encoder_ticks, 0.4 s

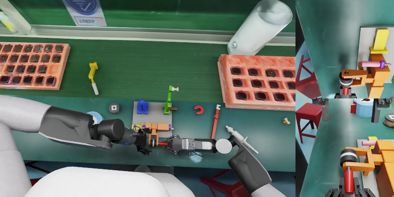R joints -32 55 -11 -108 17 -15 54, 185 -113 64, 2 89 -46, 100 -3 0, 15. L joints -80 39 104 -133 101 -51 -9, 187 -35 150, -3 -50 -87, 100 -1 -3, 69. Camera 142 -32 841, 33 1 -94, 4 -100 0
1681,2677,1920,820,2237,1876,2666,15,1138,2491,3236,540,3199,1471,1948,69

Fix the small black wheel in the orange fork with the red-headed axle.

1683,2673,1916,817,2231,1882,2662,0,1138,2491,3236,540,3199,1471,1948,70
